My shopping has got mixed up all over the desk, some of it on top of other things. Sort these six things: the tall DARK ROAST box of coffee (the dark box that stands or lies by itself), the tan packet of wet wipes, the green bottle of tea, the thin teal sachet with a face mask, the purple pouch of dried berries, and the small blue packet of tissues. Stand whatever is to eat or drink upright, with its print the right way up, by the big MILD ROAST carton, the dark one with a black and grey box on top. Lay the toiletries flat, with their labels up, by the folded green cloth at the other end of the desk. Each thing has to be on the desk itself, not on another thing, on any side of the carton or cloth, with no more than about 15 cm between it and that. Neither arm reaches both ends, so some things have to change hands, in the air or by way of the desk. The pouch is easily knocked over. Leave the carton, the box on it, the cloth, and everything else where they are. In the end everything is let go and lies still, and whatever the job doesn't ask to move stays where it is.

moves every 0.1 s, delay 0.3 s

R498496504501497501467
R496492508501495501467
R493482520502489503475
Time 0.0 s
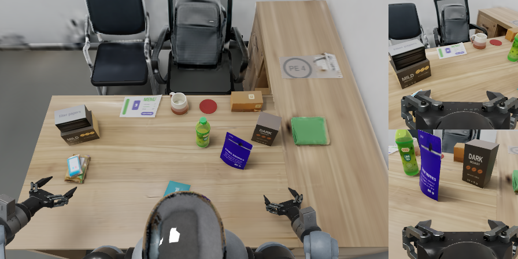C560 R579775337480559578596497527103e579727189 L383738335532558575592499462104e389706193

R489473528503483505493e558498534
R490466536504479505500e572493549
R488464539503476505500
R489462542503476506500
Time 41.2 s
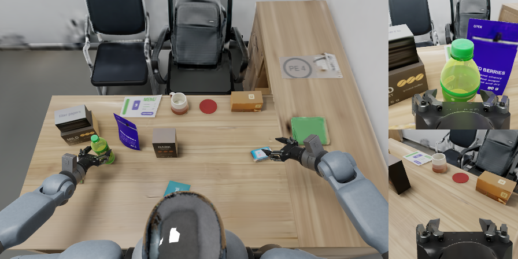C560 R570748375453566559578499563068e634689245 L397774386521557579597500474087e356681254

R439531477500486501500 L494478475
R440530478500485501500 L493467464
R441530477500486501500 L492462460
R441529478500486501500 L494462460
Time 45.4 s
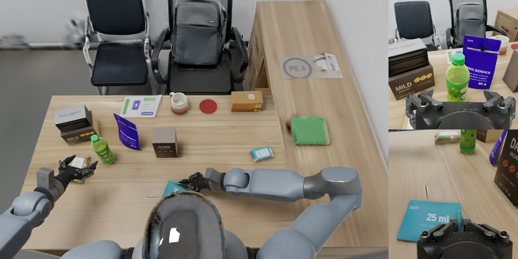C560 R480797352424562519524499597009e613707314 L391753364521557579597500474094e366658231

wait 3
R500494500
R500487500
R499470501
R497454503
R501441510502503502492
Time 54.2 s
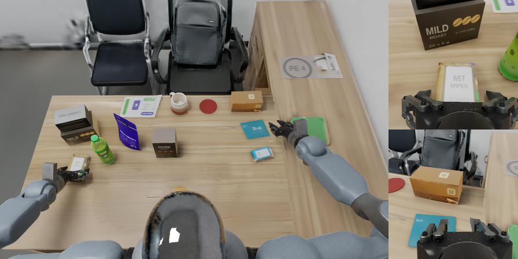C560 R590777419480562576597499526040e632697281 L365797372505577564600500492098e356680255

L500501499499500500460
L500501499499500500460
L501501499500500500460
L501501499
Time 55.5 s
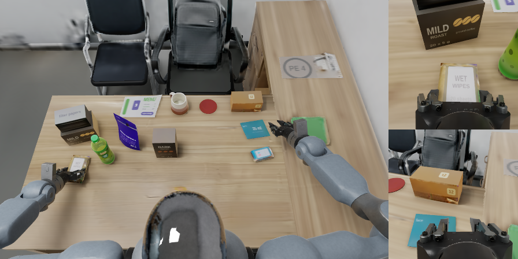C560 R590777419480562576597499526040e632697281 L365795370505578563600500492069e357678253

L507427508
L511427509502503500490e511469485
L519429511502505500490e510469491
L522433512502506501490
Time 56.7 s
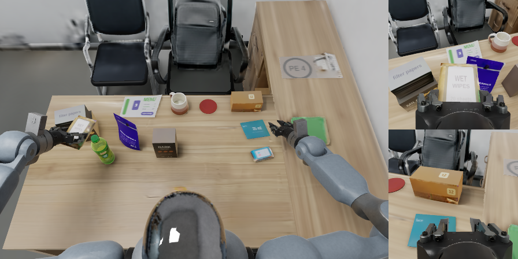C560 R590777419480562576597499526040e632697281 L393727381521577560594500466069e362655247

L566495510501517500490
L569497508501518500490e522465540
L569502505500518500490e528462542
L567505503500518500490
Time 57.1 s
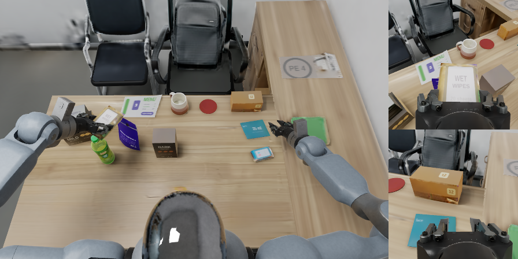C560 R590777419480562576597499526040e632697281 L420722387535577553583500445069e365647262

L566509500500518499490
L566511499501517499490
L565517497501517500490e527491544
L564521495501517500490e528496545
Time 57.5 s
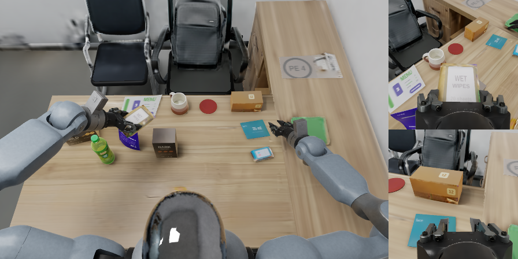C560 R590777419480562576597499526040e632697281 L448724388548577542566500425069e375636280

L561527493501516500490
L559531491500515499490
L555536489500514499490
L552538489501513499490
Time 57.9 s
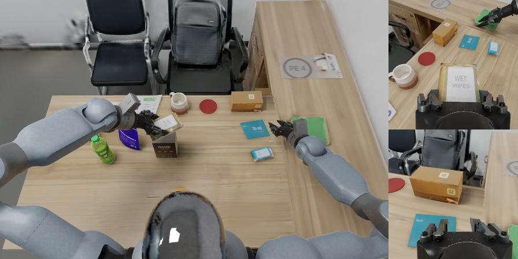C560 R590777419480562576597499526040e632697281 L475733386557577530546500411069e386633298

L549542488501512500490e524525542
L548544486500512500490e525530541
L547545485500512499490
L546546486500511498490
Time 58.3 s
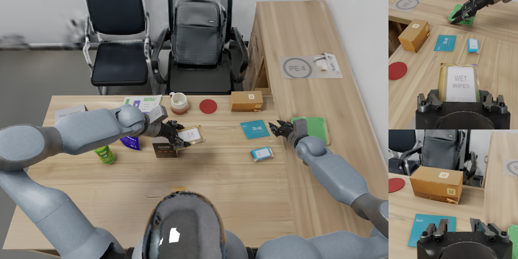C560 R590777419480562576597499526040e632697281 L496749381561577518528500404069e398638316

L544546487500511499490
L544546488501511499490
L536544492501508499490e524543524
L525544495500505499490e514546518
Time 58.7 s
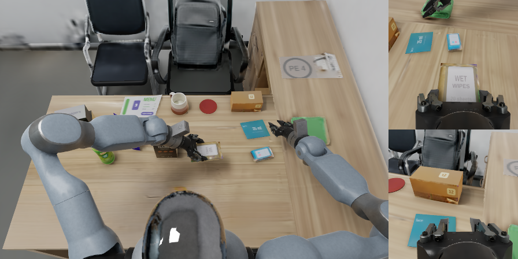C560 R590777419480562576597499526040e632697281 L514770374563577506511499401069e410651331

L514537501
L509529502
L504518505
L503511503e495519501
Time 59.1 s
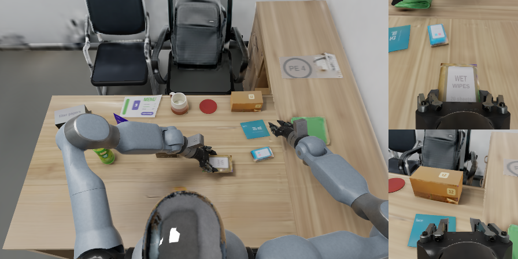C560 R590777419480562576597499526040e632697281 L526789370564577499500499400069e419667341

L503503504e493513500
L503499503
L501498502
L501498502
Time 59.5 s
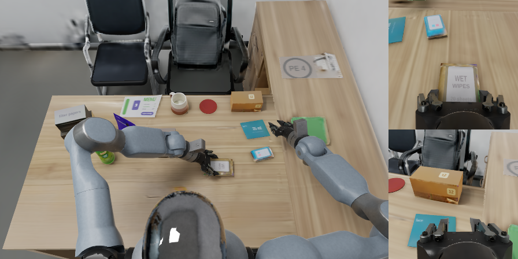C560 R590777419480562576597499526040e632697281 L528797370564577499500499400069e421675343

L501498503
L501499502
L501499502
hold
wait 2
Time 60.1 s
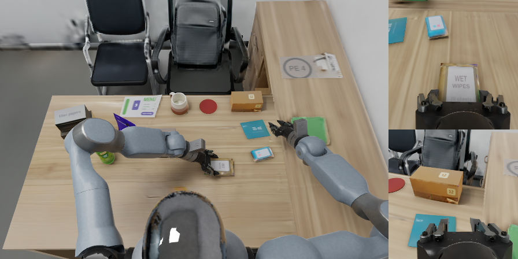C560 R590777419480562576597499526040e632697281 L528797370564577500500500400069e420676343

hold
L500499500500501500535
L500499500500501500535
L501499500501500500530
L500500499500500500512
L500500498
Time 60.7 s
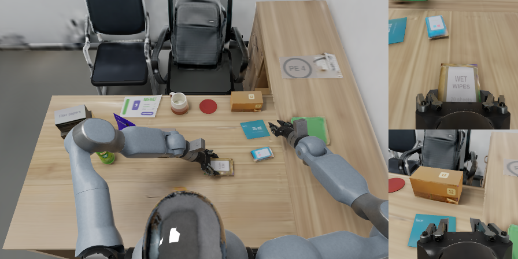C560 R590777419480562576597499526040e632697281 L528797371564577500500500400081e420676343

hold
hold
hold
hold
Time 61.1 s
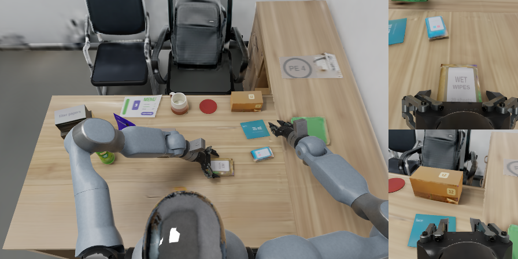C560 R590777419480562576597499526040e632697281 L528797370564577500499500400102e420676343

hold
L498494500
L495487500
L488469500
L483456500e471475486
L476445503e464469479
L470441504
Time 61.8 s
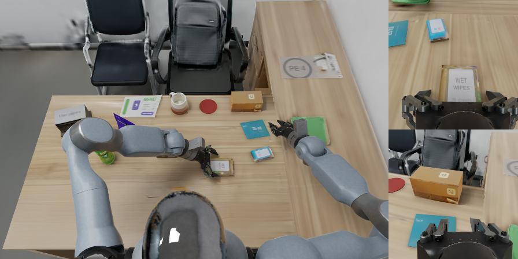C560 R590777419480562576597499526040e632697281 L526793371564577500500500400102e418672341

L463442510501500502500
L458447513
L450456517501500503500e468480471
L444464520500499504500e469487472
